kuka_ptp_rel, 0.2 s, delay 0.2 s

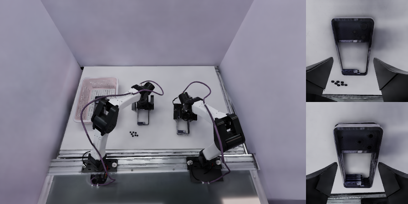R joints 20 90 54 -41 6 24, 267 -211 43, 27 -2 -96, -8 -100 0, 91. L joints -37 121 95 -52 -9 -35, 343 54 41, 25 0 -97, -1 -100 0, 91. Camera -158 5 961, 52 -2 -85, -3 -100 1

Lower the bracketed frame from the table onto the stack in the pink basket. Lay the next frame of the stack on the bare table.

R: GRIP(91.6)
L: PTP_REL {A1 0.01, A2 0.44, A3 -1.00, A4 1.38, A5 0.01, A6 0.03}
